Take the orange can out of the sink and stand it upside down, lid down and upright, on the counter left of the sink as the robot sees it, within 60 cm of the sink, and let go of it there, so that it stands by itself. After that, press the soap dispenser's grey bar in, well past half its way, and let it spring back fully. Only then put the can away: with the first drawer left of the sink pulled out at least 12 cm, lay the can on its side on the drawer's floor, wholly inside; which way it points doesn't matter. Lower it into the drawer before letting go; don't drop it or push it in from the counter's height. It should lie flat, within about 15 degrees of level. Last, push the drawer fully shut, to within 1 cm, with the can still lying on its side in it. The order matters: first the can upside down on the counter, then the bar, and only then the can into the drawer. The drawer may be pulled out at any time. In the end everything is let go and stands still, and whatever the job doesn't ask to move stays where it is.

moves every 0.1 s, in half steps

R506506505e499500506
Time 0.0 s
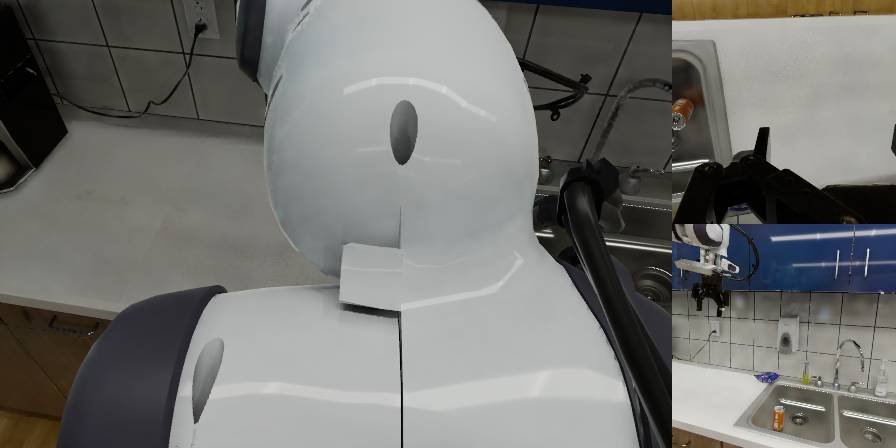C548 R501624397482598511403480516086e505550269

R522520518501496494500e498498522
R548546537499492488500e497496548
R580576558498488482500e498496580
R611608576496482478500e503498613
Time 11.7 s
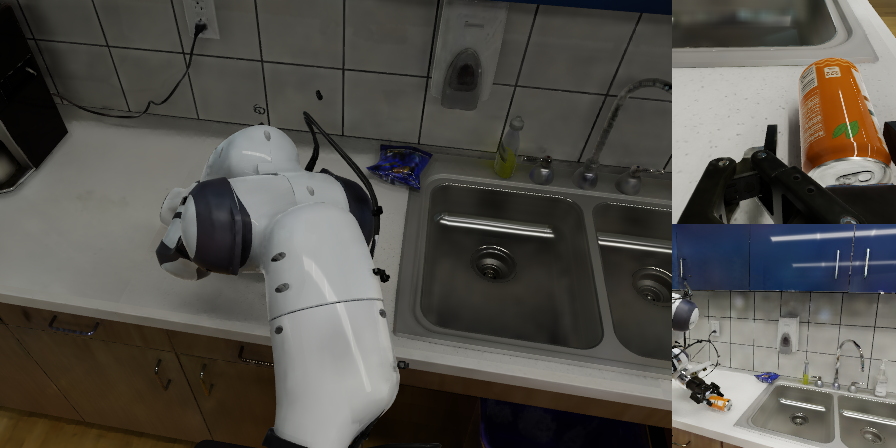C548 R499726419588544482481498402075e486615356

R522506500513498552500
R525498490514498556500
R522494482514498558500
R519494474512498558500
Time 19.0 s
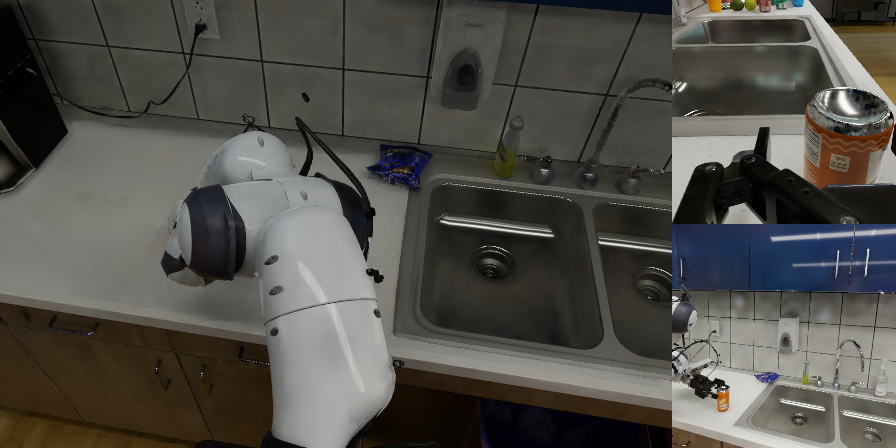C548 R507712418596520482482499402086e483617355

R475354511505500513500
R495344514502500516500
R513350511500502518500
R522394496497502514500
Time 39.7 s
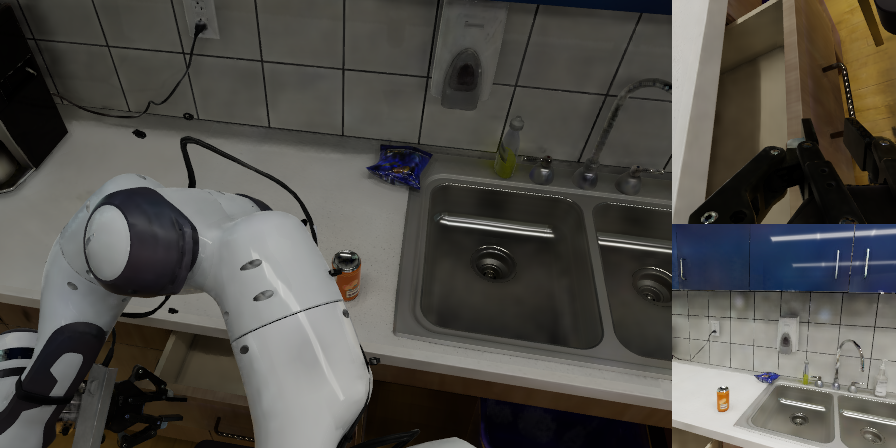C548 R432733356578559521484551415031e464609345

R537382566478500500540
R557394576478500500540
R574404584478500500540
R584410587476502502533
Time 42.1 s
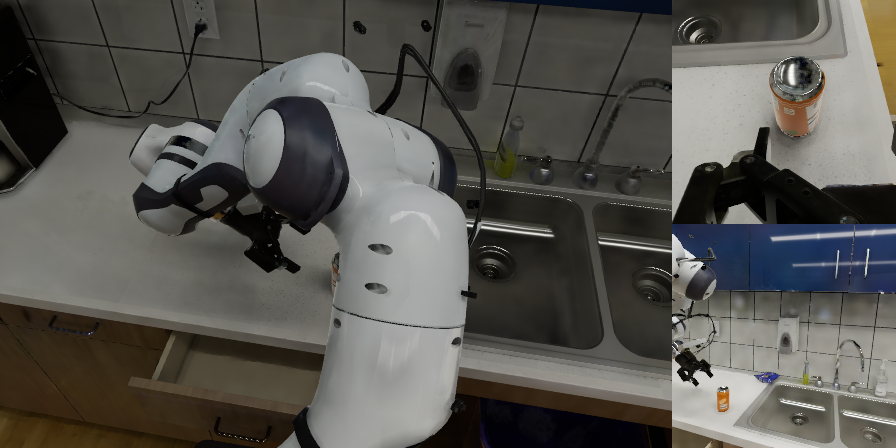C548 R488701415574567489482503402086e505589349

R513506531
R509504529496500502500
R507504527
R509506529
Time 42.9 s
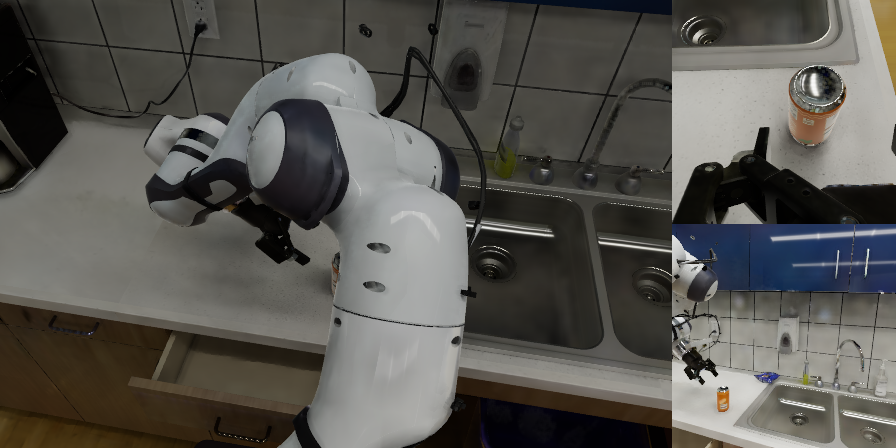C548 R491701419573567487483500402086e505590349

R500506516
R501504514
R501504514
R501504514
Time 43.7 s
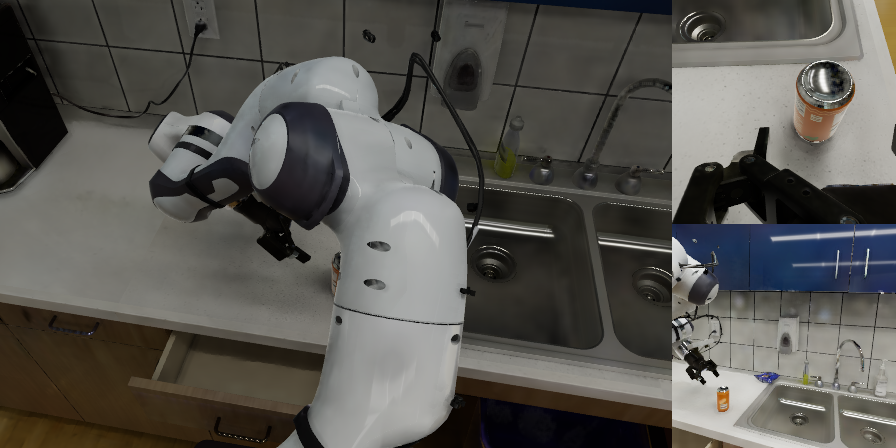C548 R491702421572568486482499402086e505592350

R498496500
R500496500
hold
hold
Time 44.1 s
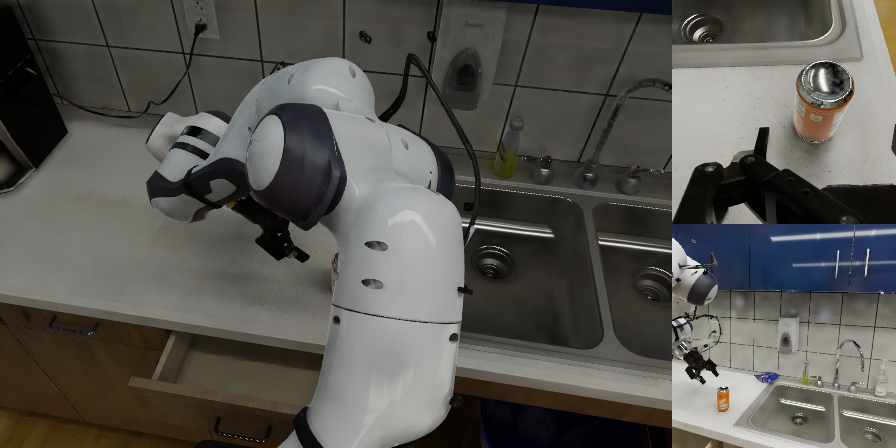C548 R491702421573567486482500402086e505592351

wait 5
R519518488
R541536476
R541538474
R545548474
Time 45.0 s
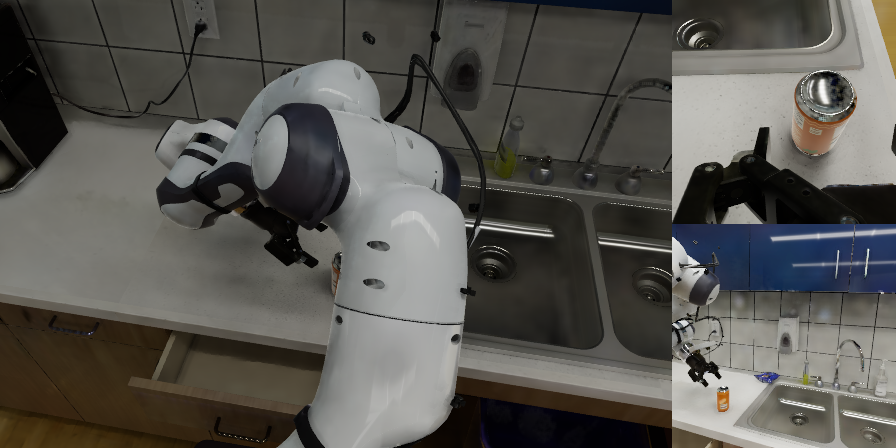C548 R496704419574565485482498402086e507593351

R542550478
R542550482
R540552482506500505500
R540552482506500505500
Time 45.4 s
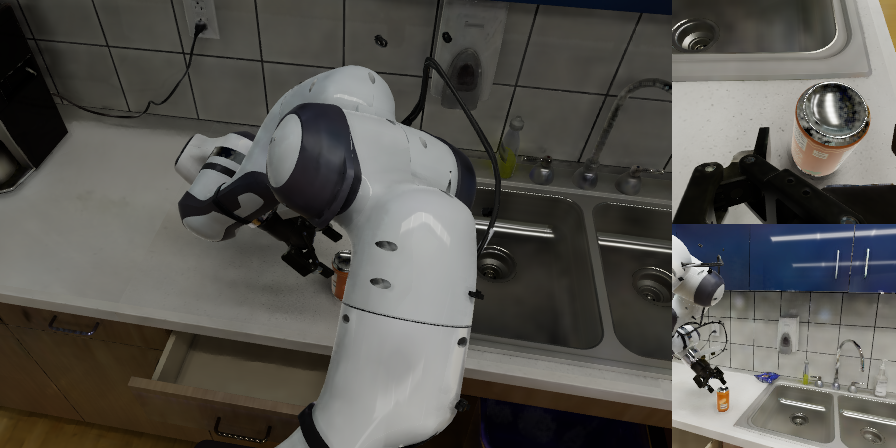C548 R503710417574565485483498402086e510593351

R540554482506502505500
R528542485506502505460
R513530487506502505460
R499518490506502505460
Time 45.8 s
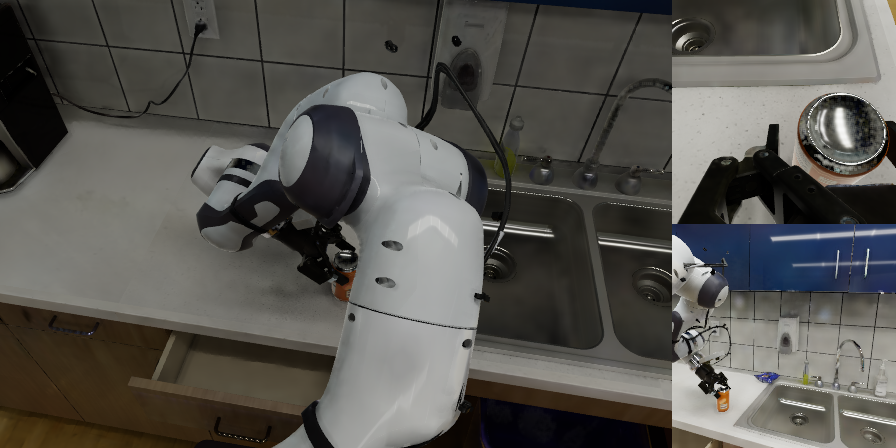C548 R508715416574565485482497402068e513594351

R493512493506500505460
R493510493506500505460
R495508493504500504460
R495508493504500504460
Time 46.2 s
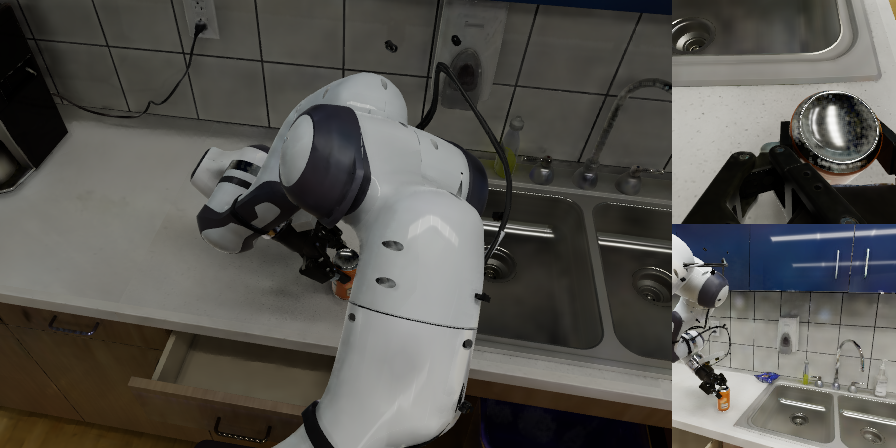C548 R508715416574565486482499402057e513594351

R495510493504500504460
R489470491504504504490
R481432486503508506490
R461408470505520511490
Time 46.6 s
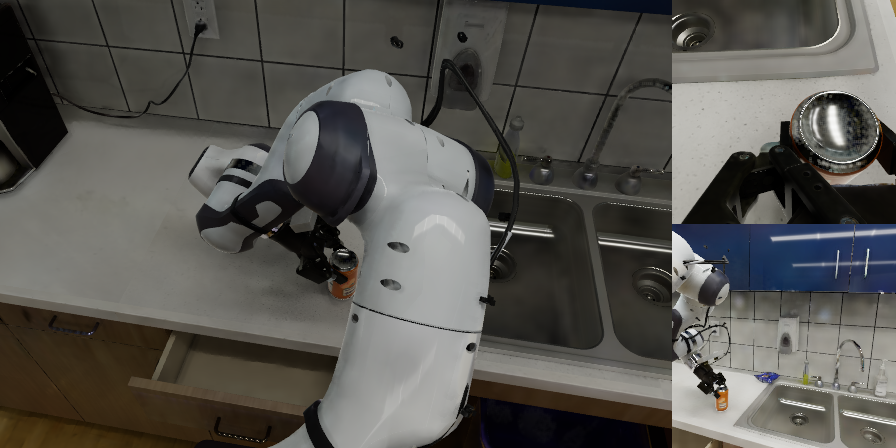C548 R505714415572569486480501402057e514592350

R448386457505532511490
R441392448507538511490
R440408442507540509490
R440428438505540509490
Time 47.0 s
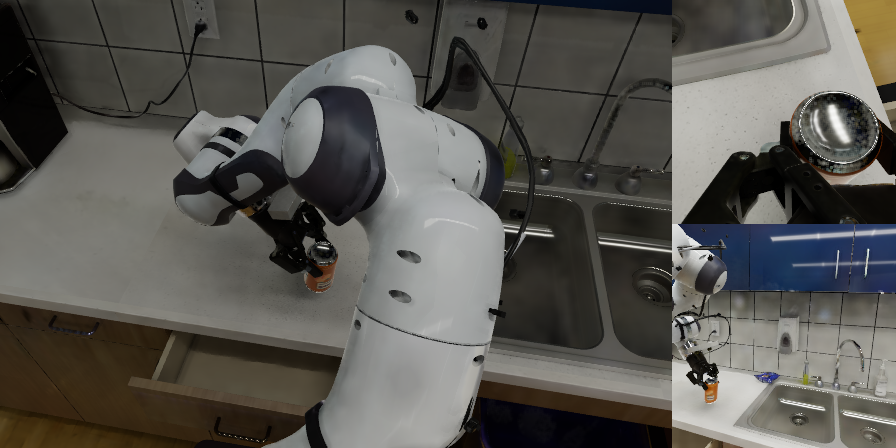C548 R494703410561576479463504407057e514585345

R440444434503540508490
R438452435503540508490
R434458437505540511490
R432460441507540511490
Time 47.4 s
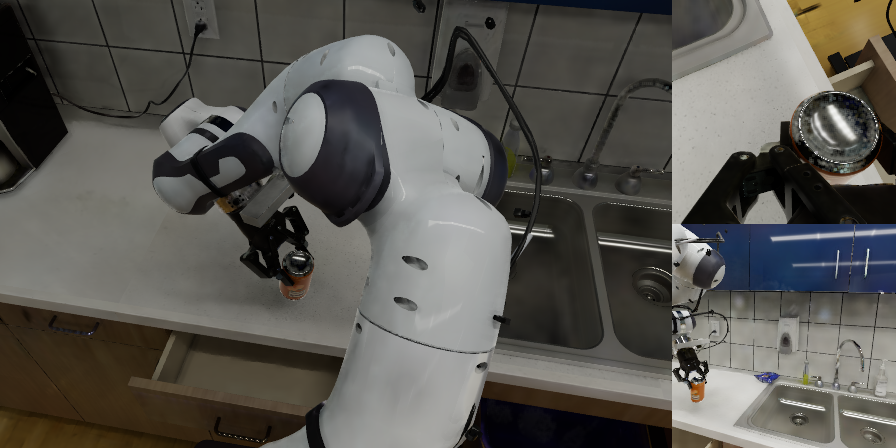C548 R483700401551581470445504417057e514581343

R429460443507540513490
R429460443507540513490
R429460445507540513490
R456464459503528508490
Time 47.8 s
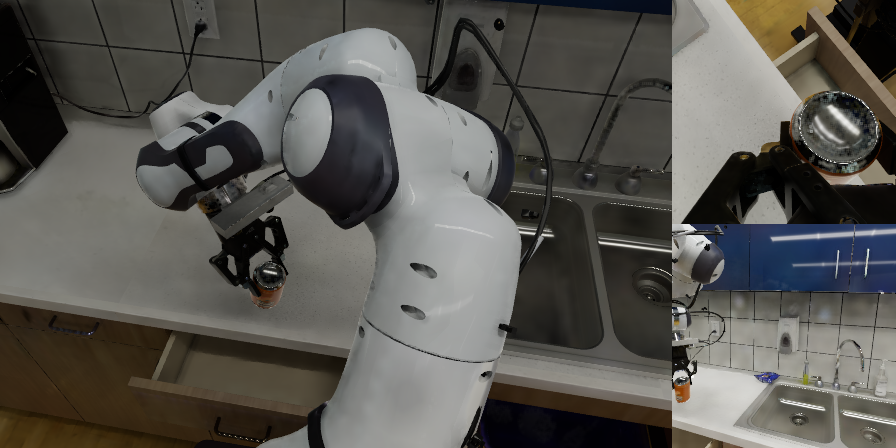C548 R471699393537586465428503430057e515578340

R459464464503524506490
R463466466503524506490
R459466466503524506490
R473468473502516504490
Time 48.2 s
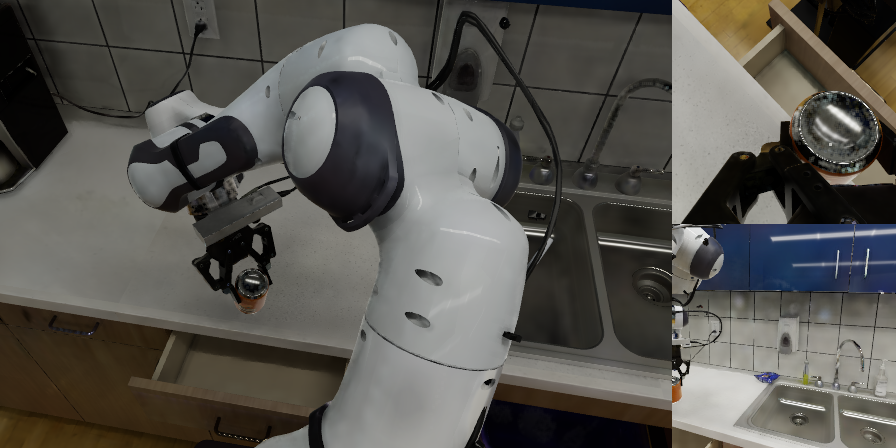C548 R464698389529589464420502440057e515576338

R478468478502514504490
R480468480502512504490
R482468480502512504490
R484468482500510502490
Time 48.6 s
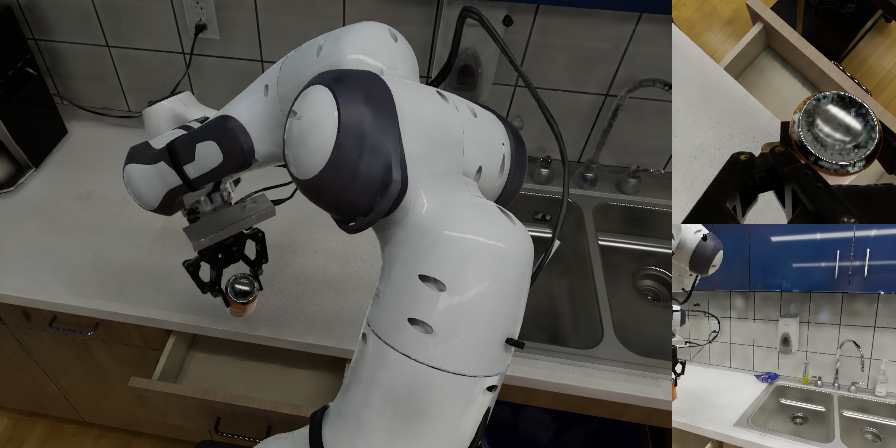C548 R460697386524590464416501445057e515574337

R486468484500508502490
R485468486500508502490e485474474
R485468486500508502490
R487468487500508502490
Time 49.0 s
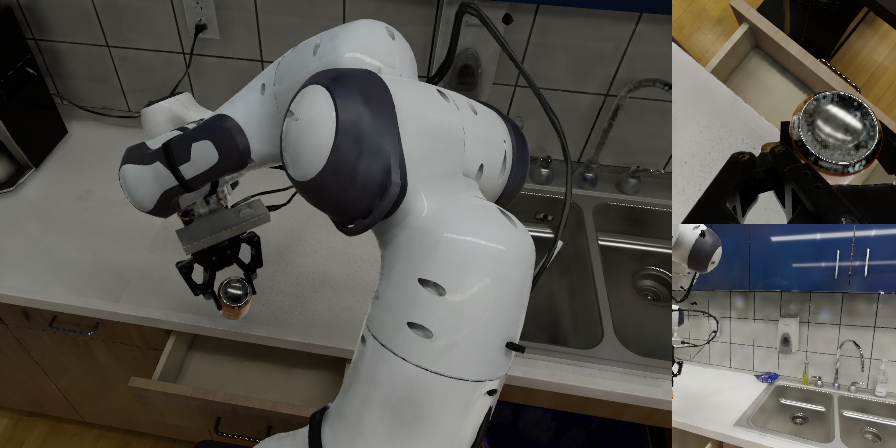C548 R458697384521591463414500449057e515573335

R493470491
R499470494
R500470496
R502472498
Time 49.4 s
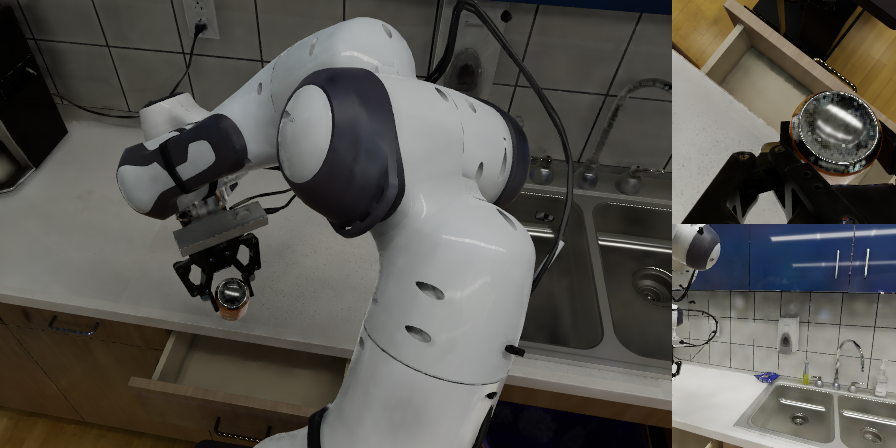C548 R457697384520591464413500451057e515572334

R500472498
R500472498
R502474500
R504478500
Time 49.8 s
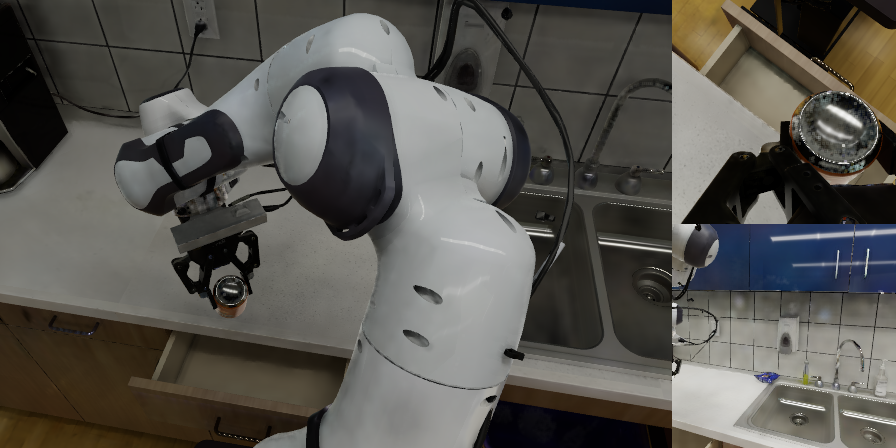C548 R457694384519591464412500452057e514571333

R504486498
R504494498
hold
hold
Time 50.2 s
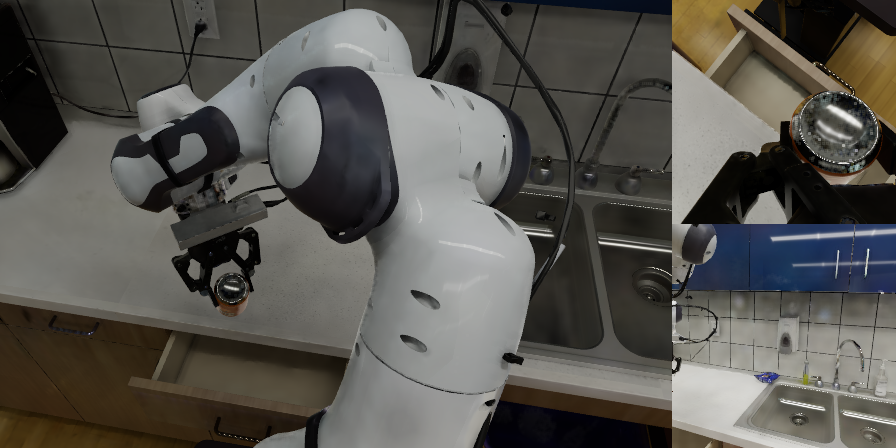C548 R457693383521591463413500451057e514570332

hold
R496502502
R496502502
R496502502
R496502502
R496502502
R496502504
R496502502
R496504502
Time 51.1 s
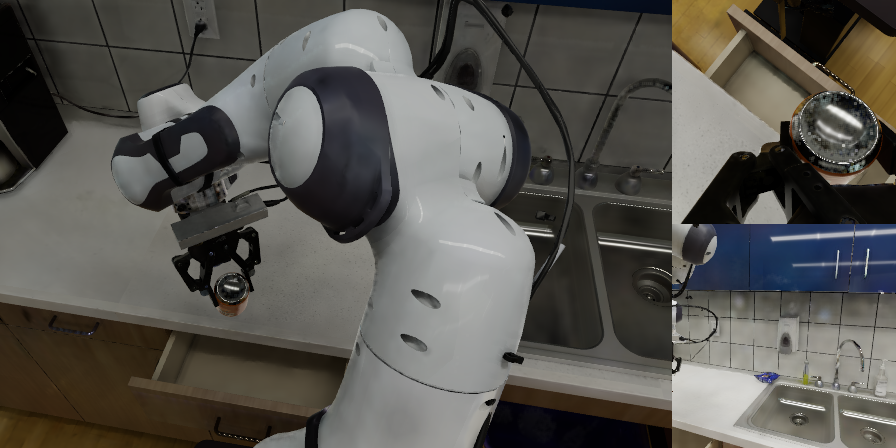C548 R457693383520591463413499451057e514570332

R498504500
R498502500
hold
hold
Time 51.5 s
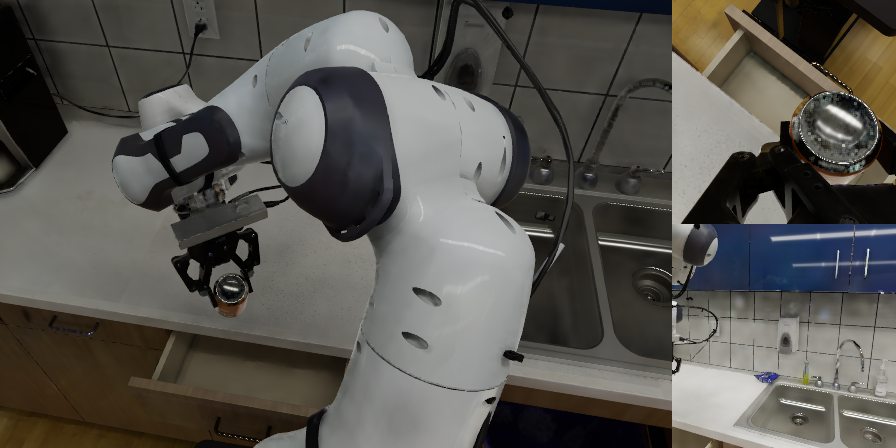C548 R457693383520591462413499451057e514570333

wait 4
R485518486508512501490
R467536472516524502490
R450554459522536502490
R443564446524542502490
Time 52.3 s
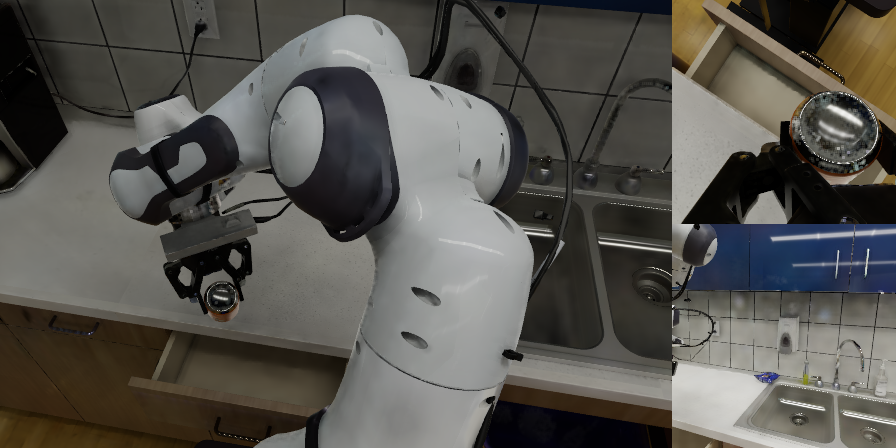C548 R451698381515593466408500460057e513570333

R444566440526544503490
R448564442528544503490
R459564450528544501490
R470564459530544499490
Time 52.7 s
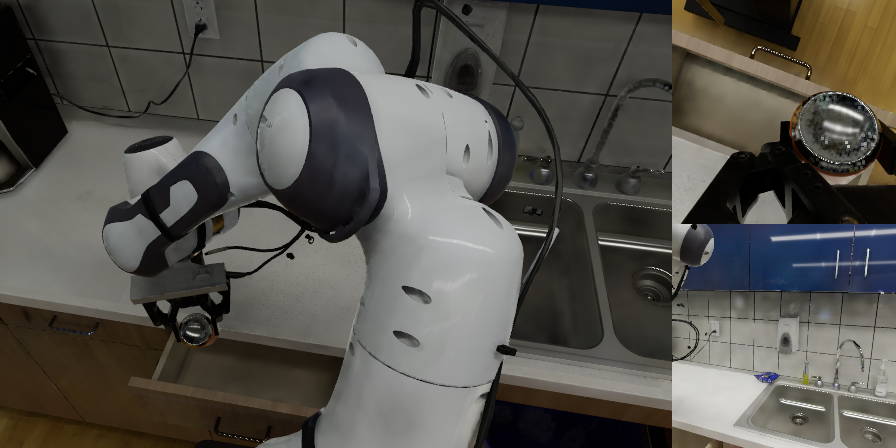C548 R441708373505596473402500482057e511570333

R487572475532544499490
R495578485532544499490
R505584494530542501490
R506588499528540503490
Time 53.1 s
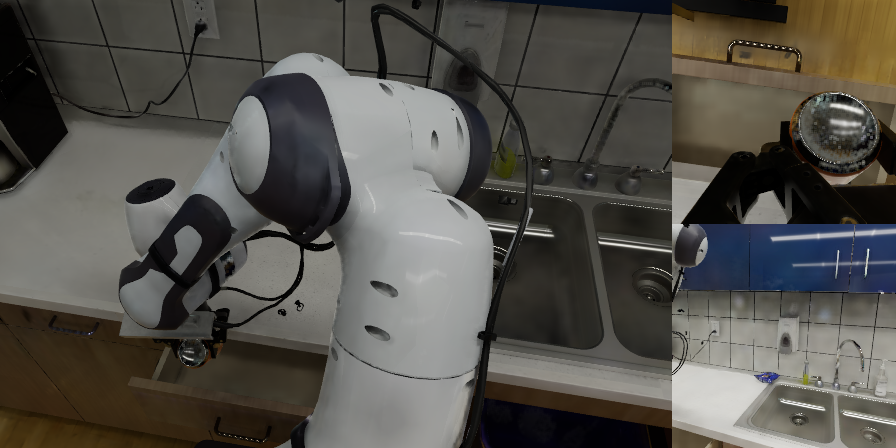C548 R440721372502599486400502504057e505572335

R502576496524534504490
R497566492514524505490
R493556489508516505490
R493548493504508504490
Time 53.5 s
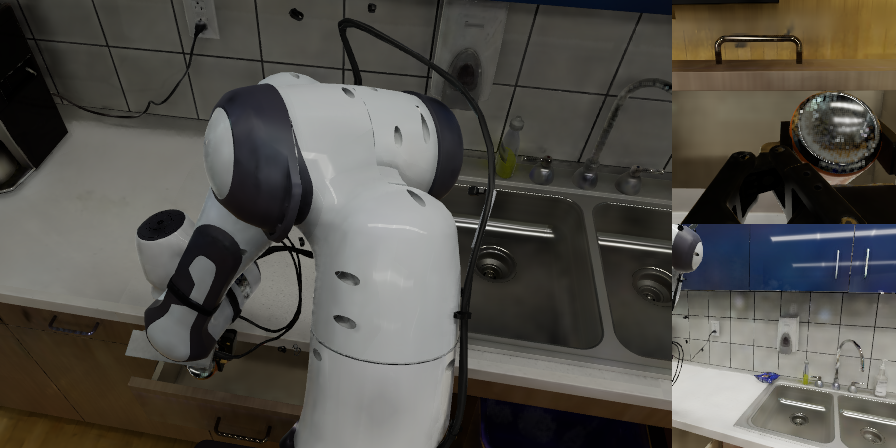C548 R441731372501600492401502516057e501575338

R490546499501504506490
R489544505499502506490
R489544509499502506490
R489544513499502506490
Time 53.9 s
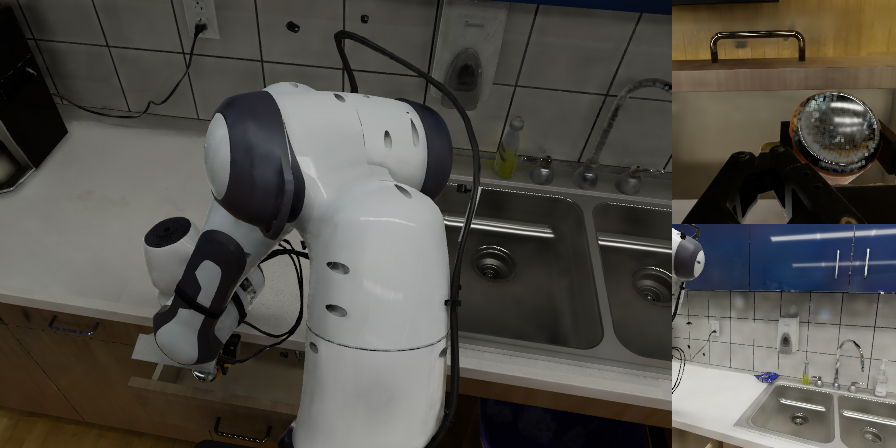C548 R442736374501600491402503517057e499580342

R488544515501500506490
R490542517503500506490
R490542517503500506490
R490542517505500507490
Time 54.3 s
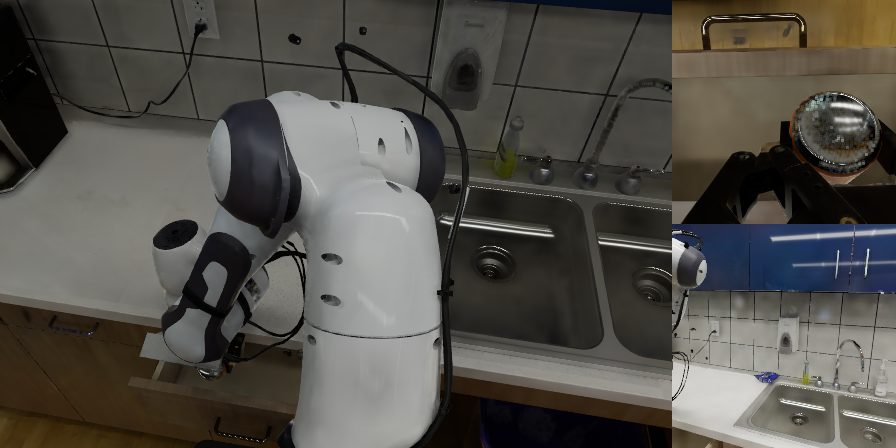C548 R443742378501600492402502517057e499584345

R488542517508500505490
R489544513510500505490
R487544509512500503490
R485546505514500503490
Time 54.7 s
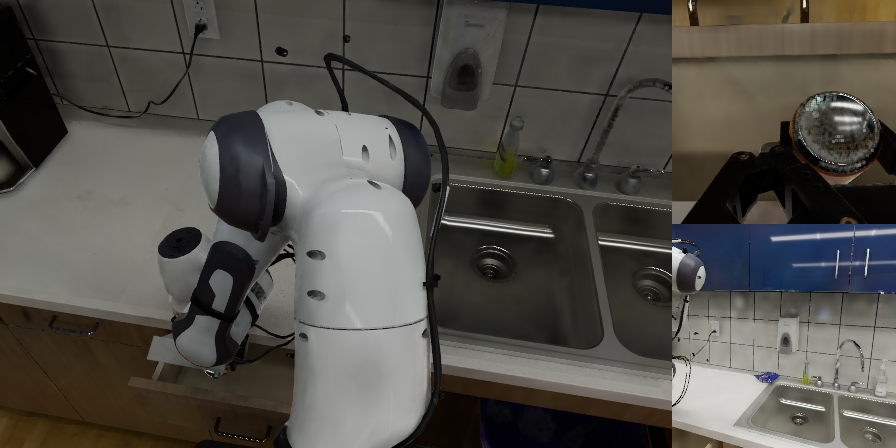C548 R443747382502600497402502517057e495589347

R486546501516500504490
R486546499518500504490
R486546497518500504490
R488546497516500504490
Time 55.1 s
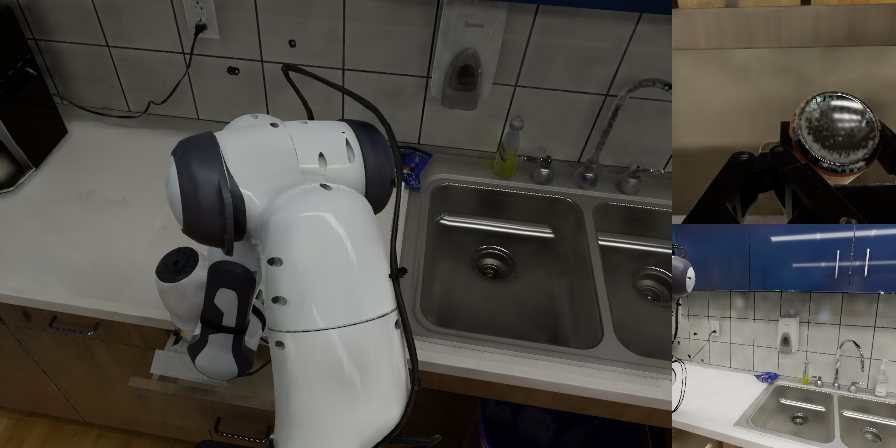C548 R443753384503600506402502517057e486592347

R488546495516500504490
R490546495516500504490e411538485
R490548495514500503490
R491548489510500503490
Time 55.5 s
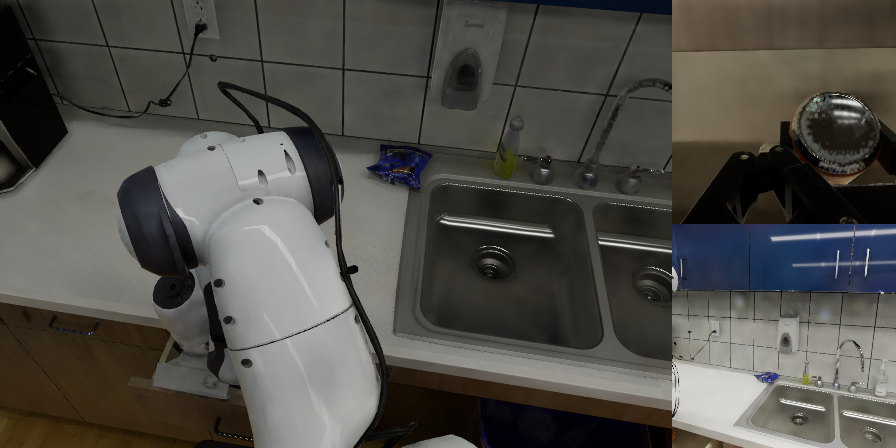C548 R443759387505599516402502517057e474596345

R490550483506500505490
R492552475497500506490
R495554467491500507490
R498554462483500508490
